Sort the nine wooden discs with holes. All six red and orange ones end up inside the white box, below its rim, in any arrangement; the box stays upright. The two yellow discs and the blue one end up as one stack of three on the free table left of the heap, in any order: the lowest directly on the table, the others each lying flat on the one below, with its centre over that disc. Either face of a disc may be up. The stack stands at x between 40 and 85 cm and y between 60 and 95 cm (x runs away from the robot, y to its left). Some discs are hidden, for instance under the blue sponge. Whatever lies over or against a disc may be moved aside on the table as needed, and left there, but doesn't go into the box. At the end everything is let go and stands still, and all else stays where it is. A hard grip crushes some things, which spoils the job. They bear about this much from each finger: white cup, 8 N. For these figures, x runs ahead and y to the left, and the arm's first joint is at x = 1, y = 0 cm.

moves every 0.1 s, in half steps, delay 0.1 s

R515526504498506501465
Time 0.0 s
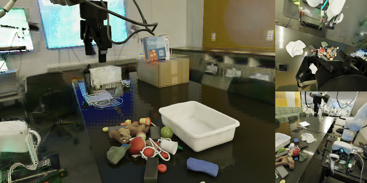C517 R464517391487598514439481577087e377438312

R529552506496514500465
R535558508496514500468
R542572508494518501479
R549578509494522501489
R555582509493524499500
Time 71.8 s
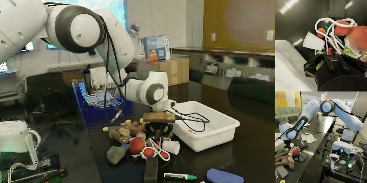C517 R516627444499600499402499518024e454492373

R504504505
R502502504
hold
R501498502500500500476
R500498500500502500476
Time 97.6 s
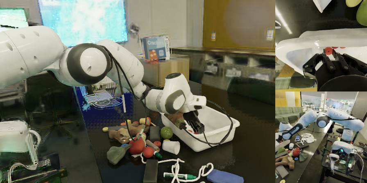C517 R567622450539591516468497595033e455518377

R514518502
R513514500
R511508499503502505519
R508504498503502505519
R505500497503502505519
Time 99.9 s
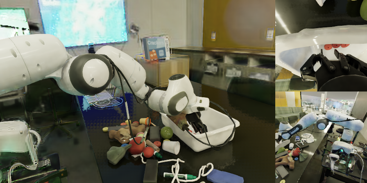C517 R570622451538591518469495595052e456521375

R397366461494484505492
R403400461494488505500
R386410453493480508500
R380438450490472507500
R373452449489462505500
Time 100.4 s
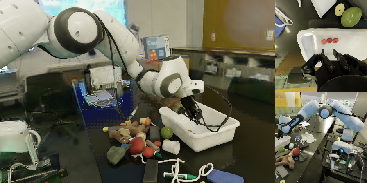C517 R560603450535592519460496592043e452495376

R396468455491470504500
R401482457491464504500
R407492459492460502500
R406504461492454502500
R405510464494450501500
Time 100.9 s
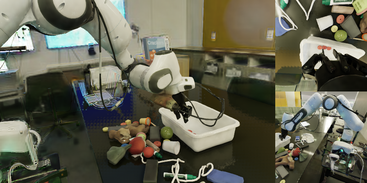C517 R544600447526594522440498580043e449481371

R406516468494450501500
R414516470495454498500
R429512472496462497500
R443514479496472497500
R455516482498478496500
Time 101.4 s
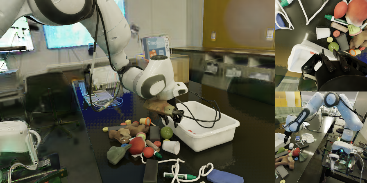C517 R532605445517595526420498560043e450477366

R466516485498484496500
R472514487498486496500
R477516489498488496500
R480516490500490496500
R480520492500492496500
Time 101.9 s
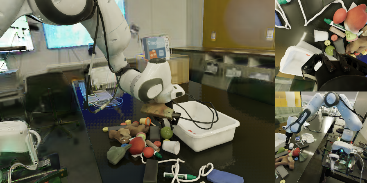C517 R527607444514595527415498552043e452477364

R482522491500492496500
R485520492500492496500
R487514491500494496500
R491508491
R491506491
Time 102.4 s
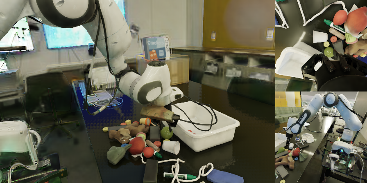C517 R526610444513595527413498549043e452478364

R491504491
R491504491
R491504491
R494502492
R496498495
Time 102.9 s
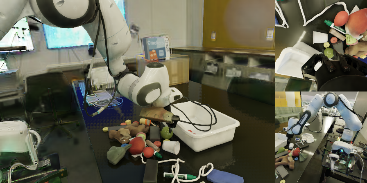C517 R525611444514595528412499547043e453478364

R499496498
R499494498
R500494500
R499494498
R499494498
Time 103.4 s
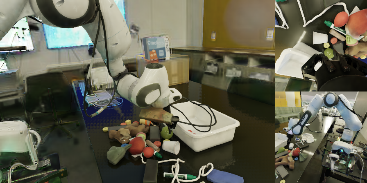C517 R525611443515595528412500548043e453478363

R497496499
R497498499
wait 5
R508526512
R516550523
R517552525
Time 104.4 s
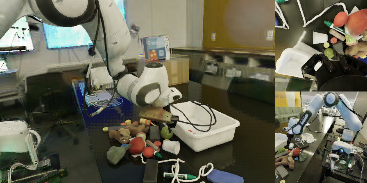C517 R525611443515595528412499548043e453478363

R521568530
R524572531
R527570529
R528564526
R527556524
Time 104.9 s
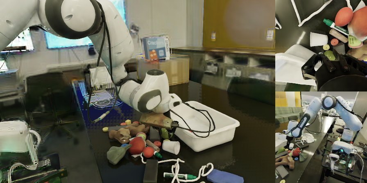C517 R525619446513595528412498548043e455484366

R525550524
R523544520
R522536518
R519534515
R517534512
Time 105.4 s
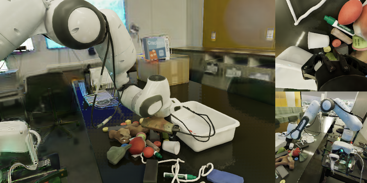C517 R526625447513595528412498548043e456489368

R513536509
R513534509
R515530508
R517524512
R519520511
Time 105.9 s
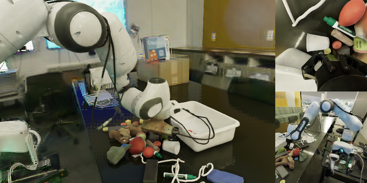C517 R525627447512596527412498548043e457491368

R520518513
R519518511
R514518511
R511514508
R507508505
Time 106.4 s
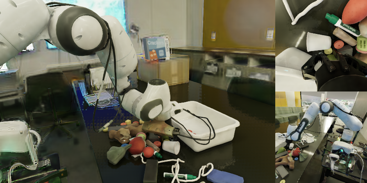C517 R527629448514595527412499548043e457493369

R504502503
hold
R499494498
R498496496
R496496497
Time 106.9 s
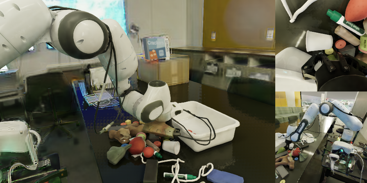C517 R528630449515595528412500548043e457495370

R496496495
R496496495
R496496495
R496496495
R496496495
R496496495498500501460
R496496495498500501460
R496498495498500501461
R496498495498500501467
R496498497498500501467
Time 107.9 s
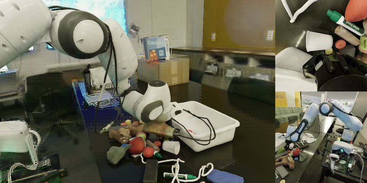C517 R528630449515595528412500548034e457495370

R497498499498500501467
hold
hold
hold
hold
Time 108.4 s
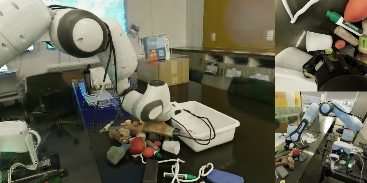C517 R527629449515595527412500548034e457494370

R497488495
R496474491
R491438482
R484408472
R481386465
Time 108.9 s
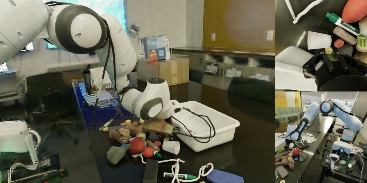C517 R527626448515595527412501548034e456491369

R475376459
R476408465
R477446476
R480480485
R485500496
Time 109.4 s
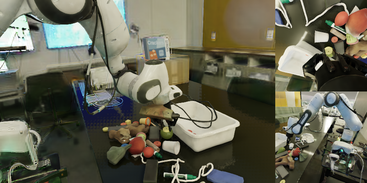C517 R526608443516595525412502548034e451476364

R490506503
R496504506
R499500507
R503500505
R504500505
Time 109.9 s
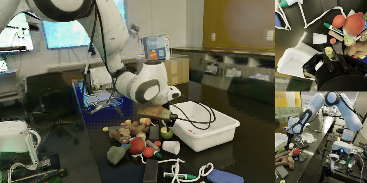C517 R524608442514596526413500549034e451475363

R504502505
R504502505
R504502505
R504502503
R504502503
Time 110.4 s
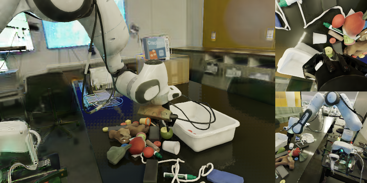C517 R523608442514595526413499549034e451475363

R504502503
R504502503
R504504503
R501504502
R501504502
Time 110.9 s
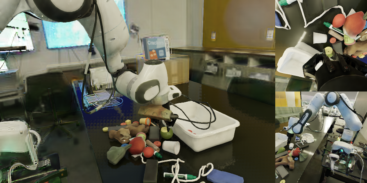C517 R524608442514595527412500548034e451475363

hold
R481474507
R461446512
R436438524
R415436530
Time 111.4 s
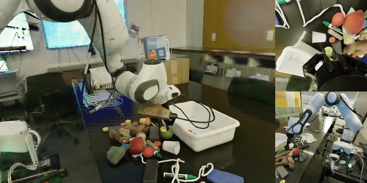C517 R523607444515595528412500547034e450474363

R400442533
R419458517
R425468514496506502490
R427474514496506500490
R421476521496506500490
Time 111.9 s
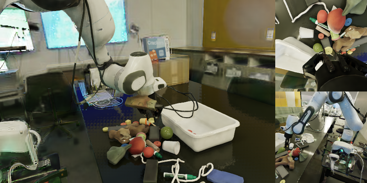C517 R509600454513595529411499545034e443469366

R437478513497506499490
R434478519497506499490
R432480520497506499490
R426480525497506499490
R439482516497506499490
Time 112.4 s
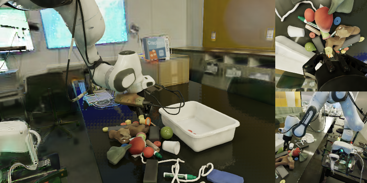C517 R497599462513595529411498545034e437467370

R436480520496506497490
R435480523496506497490
R427480529496506497490
R442482517496504497490
R441482520496504497490
